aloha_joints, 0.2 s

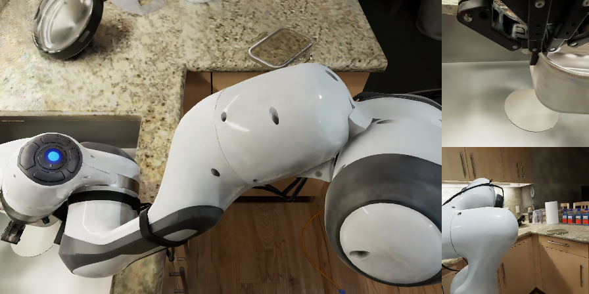R joints 48 60 23 -73 -45 162 15, 347 801 -3, 22 52 -82, 97 -21 12, 5. Camera 2 424 624, 63 -2 -78, -3 -100 0
[0.841, 1.046, 0.406, -1.274, -0.787, 2.830, 0.261, 0.05]

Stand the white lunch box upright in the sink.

[0.864, 1.114, 0.382, -1.222, -0.794, 2.855, 0.267, 0.00]
